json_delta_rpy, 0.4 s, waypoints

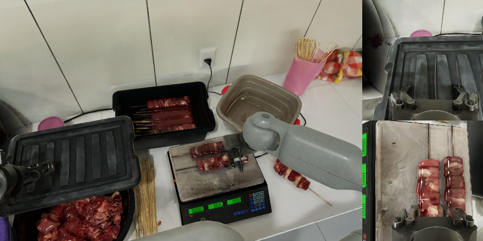R 434 -317 121, 21 12 -97, 98 -4 21, 43. L 518 291 240, 59 -2 -81, -3 -100 0, 83. Camera 72 -49 972, 56 -16 -81, -26 -96 0

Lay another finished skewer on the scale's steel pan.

{"right": {"position": {"x": 2.4, "y": -0.1, "z": 1.3}, "rotation": {"roll": 0.0, "pitch": -0.6, "yaw": 0.0}, "grip": 0.35}, "left": {"position": {"x": 0.4, "y": 0.8, "z": 0.0}, "rotation": {"roll": -0.2, "pitch": 0.1, "yaw": -0.6}, "grip": 0.74}}
